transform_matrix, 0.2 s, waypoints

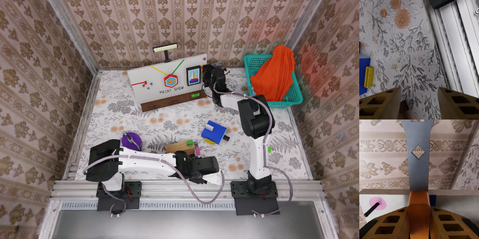R 587 -107 166, 95 26 -20, -19 -7 -98, 18. L 64 -89 92, 21 -44 -87, -90 26 -35, 38. Camera -165 4 949, 49 2 -87, 0 -100 -3
right matrix: 0.263 -0.186 0.947 0.587 -0.965 -0.068 0.255 -0.107 0.017 -0.980 -0.197 0.166; gripper: 0.018
left matrix: -0.377 -0.902 0.213 0.064 -0.861 0.256 -0.440 -0.089 0.342 -0.349 -0.873 0.092; gripper: 0.038

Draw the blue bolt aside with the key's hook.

right matrix: 0.256 -0.204 0.945 0.586 -0.967 -0.052 0.251 -0.111 -0.002 -0.978 -0.210 0.159; gripper: 0.004
left matrix: -0.377 -0.901 0.213 0.064 -0.861 0.256 -0.439 -0.089 0.342 -0.349 -0.873 0.092
